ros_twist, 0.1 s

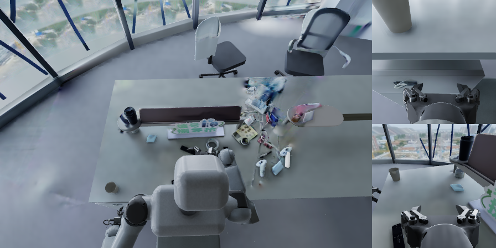R 372 -1 451, 21 84 -50, 97 -25 0, 89. L 71 450 163, 64 -1 -77, -1 -100 0, 89. Camera -82 6 1701, 49 -1 -87, -2 -100 0

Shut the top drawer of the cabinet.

finished: true
